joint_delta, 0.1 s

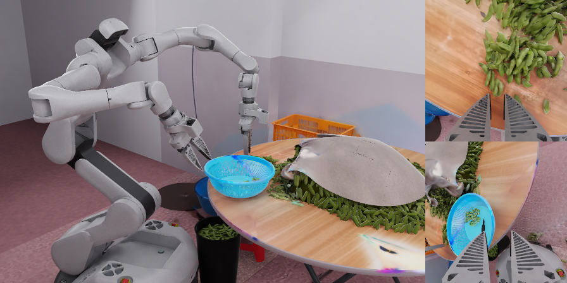R joints -31 -86 -17 -128 166 -29 -56, 465 -170 183, 37 40 -84, -21 -84 -50, 49. L joints -60 53 136 -82 -148 56 35, 483 343 40, 0 0 -100, 4 -100 0, 27. Camera 1030 -1601 825, -33 88 -34, 94 35 0

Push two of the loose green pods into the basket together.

R500500500500500500500501 L510500499499509489494502
